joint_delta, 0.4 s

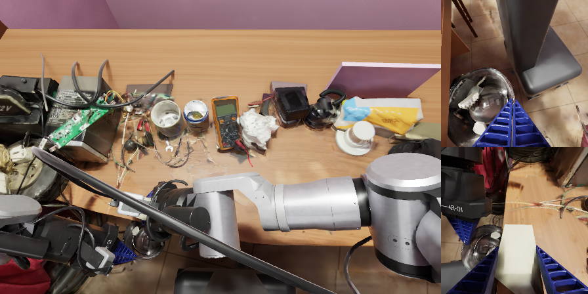R joints -51 -10 91 -81 -26 31 -70, 190 209 47, 7 70 -72, 99 -11 -1, 56. L joints -28 60 -96 -66 -18 -41 77, 75 250 -27, -23 -67 -70, -92 38 -5, 4. Camera 133 4 703, 32 4 -95, 3 -100 -3

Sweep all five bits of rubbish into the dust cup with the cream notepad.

R501453502459501493498489 L529518505469503522523496
